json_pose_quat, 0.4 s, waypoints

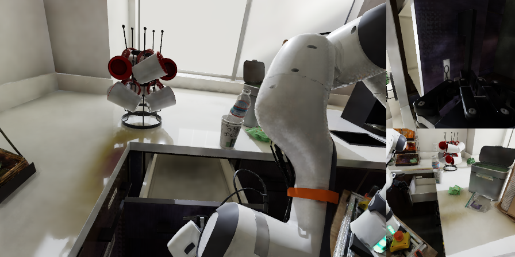R 379 373 -116, 61 -55 -57, -42 39 -82, 13. Camera 172 682 369, 60 -69 -41, -71 -69 12
{"arm": {"position": [0.379, 0.373, -0.116], "rotation": [0.188, -0.356, 0.811, -0.423], "gripper": 0.013}}

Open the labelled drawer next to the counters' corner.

{"arm": {"position": [0.345, 0.406, -0.117], "rotation": [0.182, -0.354, 0.814, -0.423], "gripper": 0.035}}
